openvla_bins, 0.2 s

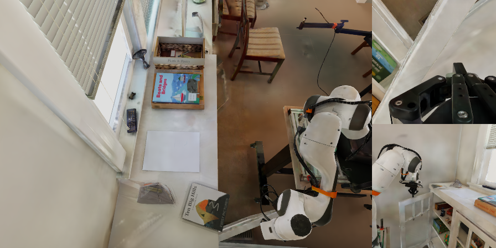R 400 519 1018, 1 50 87, 78 54 -32, 0. Camera 1024, 1 -46 -89

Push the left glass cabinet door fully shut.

126 124 131 128 128 128 1
